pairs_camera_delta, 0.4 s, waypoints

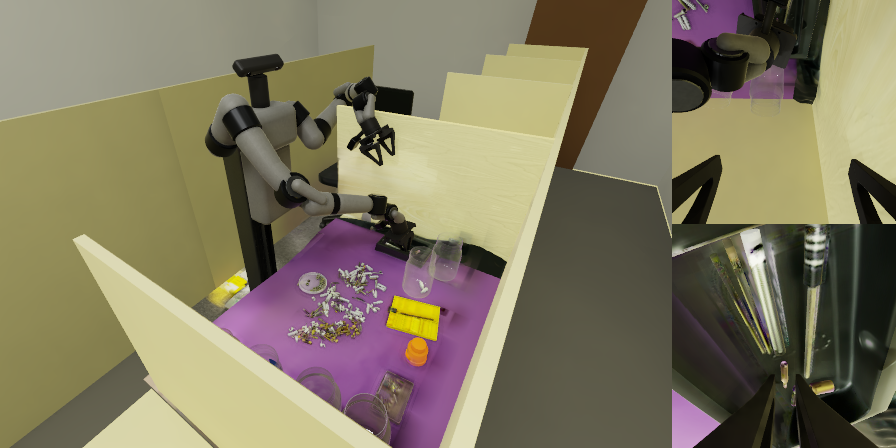R 253 90 1187, 34 79 52, 72 -57 40, 13. L 165 -220 1076, 49 84 22, 54 -50 68, 89. Camera 769, 0 -83 -56

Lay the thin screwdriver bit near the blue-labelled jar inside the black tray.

R: position x=+2 y=-1 z=+0 rotation rx=-0.1 ry=+0.3 rz=-0.1 grip=+1
